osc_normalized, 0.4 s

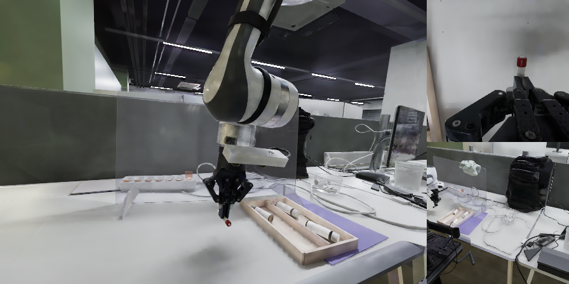R 417 116 72, 1 9 -100, 7 99 10, 7. Camera 50 316 290, 91 -40 -10, -40 -92 5

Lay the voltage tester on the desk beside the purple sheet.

[0.026, 0.155, -0.147, -0.063, 0.004, 0.000, 1.00]
